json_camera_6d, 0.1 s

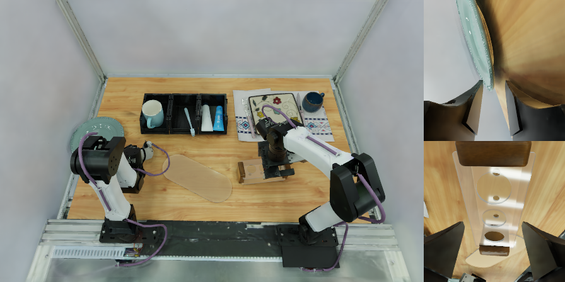R 194 91 946, 13 43 89, 11 89 -45, 84. L -401 65 1036, -58 -39 71, 26 74 62, 34. Camera 947, -1 -51 -86
{"right": {"position": [0.194, 0.091, 0.946], "rotation": [0.986, -0.154, -0.070, 0.107, 0.887, -0.449], "gripper": 0.084}, "left": {"position": [-0.401, 0.065, 1.036], "rotation": [0.774, -0.541, 0.328, 0.258, 0.743, 0.618], "gripper": 0.034}}

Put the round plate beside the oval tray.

{"right": {"position": [0.194, 0.098, 0.956], "rotation": [0.984, -0.164, -0.067, 0.116, 0.882, -0.456], "gripper": 0.084}, "left": {"position": [-0.413, 0.044, 1.041], "rotation": [0.746, -0.589, 0.311, 0.276, 0.698, 0.661], "gripper": 0.033}}
